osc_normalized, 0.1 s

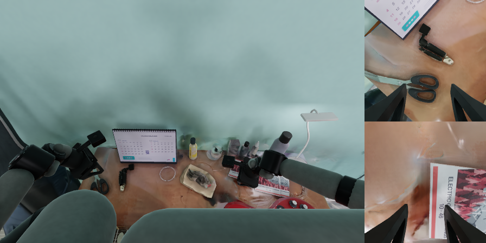R 407 -180 20, 13 13 -98, 93 -36 7, 41. L 388 361 152, 28 -32 -91, -74 -67 0, 51. Base. Camera 63 61 714, 69 0 -72, 0 -100 0

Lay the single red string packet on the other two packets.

[0.002, 0.003, -0.011, 0.000, 0.000, 0.000, 0.08, 0.000, 0.000, 0.000, 0.000, 0.000, 0.000, -0.15, 0.000, 0.000, 0.000]
